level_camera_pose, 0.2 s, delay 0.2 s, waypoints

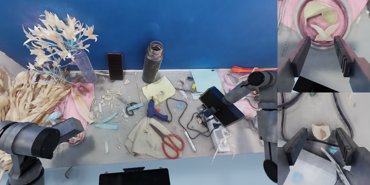R 362 596 147, -11 98 -18, -46 11 88, 38. L -256 563 49, -5 100 7, 85 1 53, 30. Camera 622, 5 90 44, 100 -6 0
R591649287489598482454511588038 L436641262495600507585501553030

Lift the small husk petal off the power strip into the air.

R591650287490598481454512588038 L436641262495600507585501552029
